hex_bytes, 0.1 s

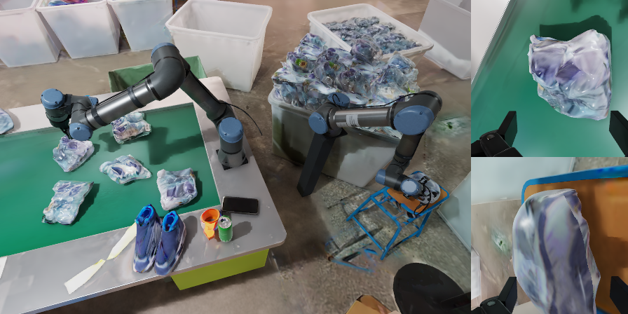R 1003 1231 790, 64 65 41, -55 76 -35, 87. L -828 902 899, -41 86 28, 72 50 -48, 87. Camera 1112, 0 77 63, 100 0 0

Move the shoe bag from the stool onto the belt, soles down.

80582484283880C7FE000800800800800800800000
